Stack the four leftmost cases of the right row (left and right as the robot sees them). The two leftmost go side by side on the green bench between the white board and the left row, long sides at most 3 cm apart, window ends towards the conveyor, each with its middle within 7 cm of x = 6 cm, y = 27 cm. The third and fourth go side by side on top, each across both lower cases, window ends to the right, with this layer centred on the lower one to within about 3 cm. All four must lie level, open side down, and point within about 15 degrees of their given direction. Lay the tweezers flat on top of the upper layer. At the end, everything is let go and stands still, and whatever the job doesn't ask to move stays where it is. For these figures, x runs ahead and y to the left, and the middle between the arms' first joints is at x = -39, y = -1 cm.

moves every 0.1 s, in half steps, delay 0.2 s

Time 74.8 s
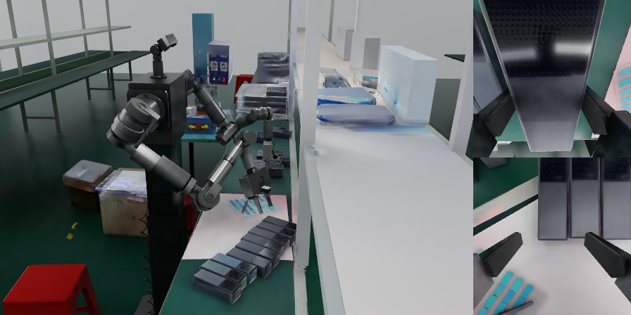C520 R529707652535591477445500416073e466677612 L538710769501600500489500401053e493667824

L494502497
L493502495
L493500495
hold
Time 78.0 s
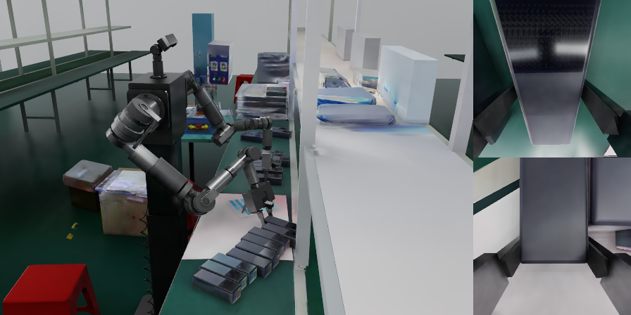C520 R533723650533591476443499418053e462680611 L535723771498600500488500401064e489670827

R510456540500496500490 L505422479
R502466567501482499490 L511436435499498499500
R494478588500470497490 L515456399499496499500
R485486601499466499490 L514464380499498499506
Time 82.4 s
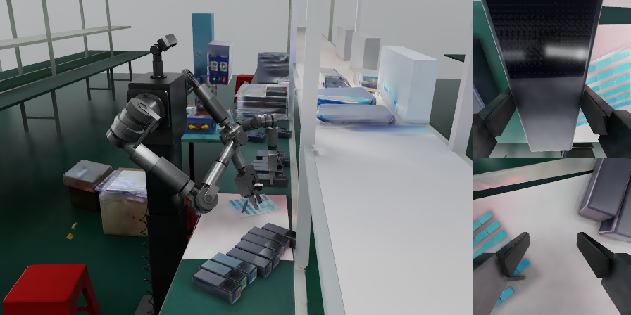C520 R523708658539591488471500404054e464679606 L540710734500600500492500400053e501661796

R537498384500522500486e485502448 L479506563499502501490
R533500385500522500488 L488504546
R531500392500522500487 L495502524
R529500399500520500490 L500502508
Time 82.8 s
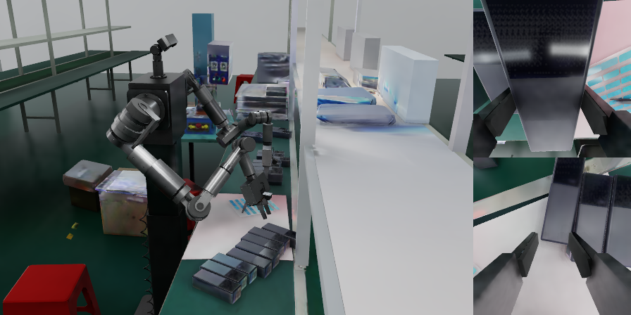C520 R530707634537591482456500410034e462679594 L535710750500600499489499401053e496667810

R523498424499514501493
R513498447499508501495
R507498475
R502500490
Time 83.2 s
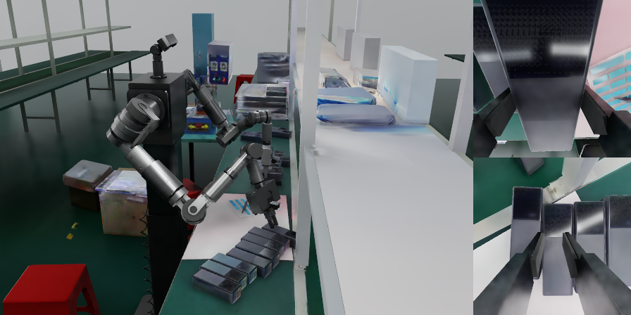C520 R536707616534591477445499416021e461677586 L535710752500600499489500401053e495668812

hold
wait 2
R513504491 L500520500
R529506481 L500538500
R552510465499498499500 L497548503
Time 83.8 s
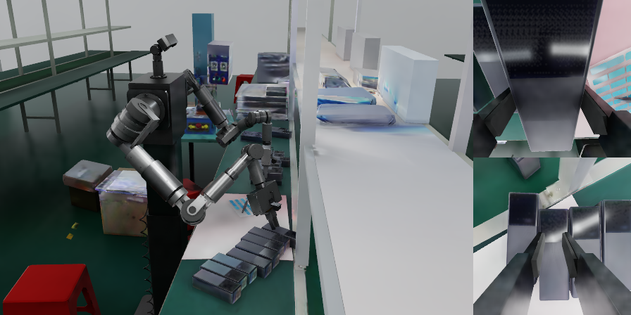C520 R537707613533591477445499417020e461677584 L535711752500600499489499401053e495668812

R571516453 L497552503
R561524454 L497542503
R551528464501498501500 L497528503
R528540480 L499514501501502501514e489512491
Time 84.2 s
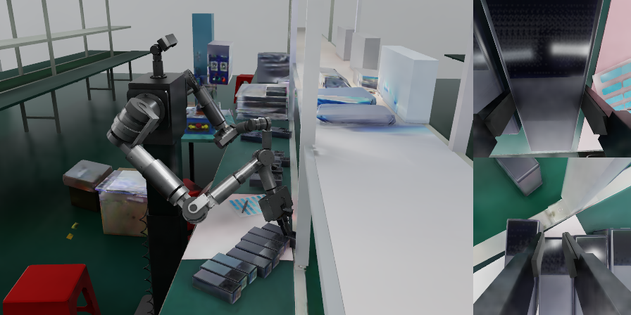C520 R549710606535591477446499416020e463675582 L535720751500600499489499401053e492671813

R506552492 L499504501501502501511e493510490
R487540504 L497500497
R476522512 L499498499
R472508517e483518514 L500480500
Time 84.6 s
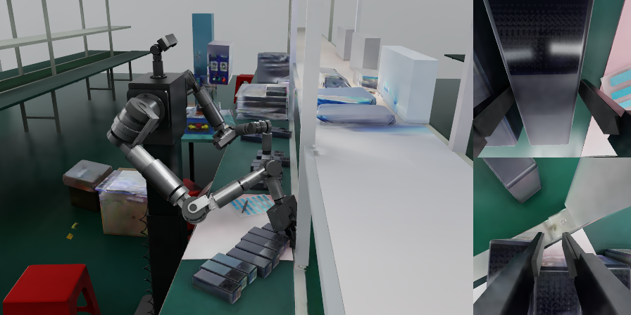C520 R554718603535591478447500415020e463675581 L535723752500600499488499401064e491672812

R470504520e483518514 L500464500
R471502522 L505442493
R472502517 L509424489
R485484511 L526420460499494499507
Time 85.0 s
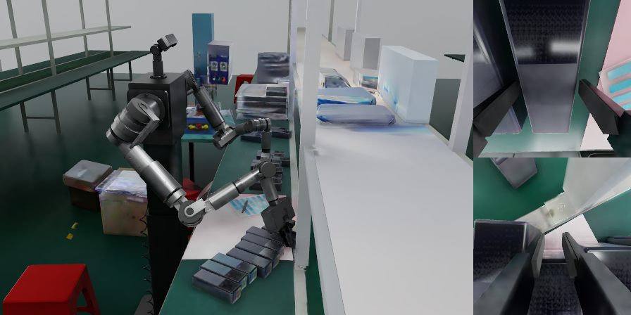C520 R548720606535591477446499416020e459678583 L533717752498600501488500401064e493670809

R496468504 L539422436500490497507
R480454513499500499508 L542428425497492497509
R464446526499500499508 L542434428499492499507
R440456544501500499522 L530452447
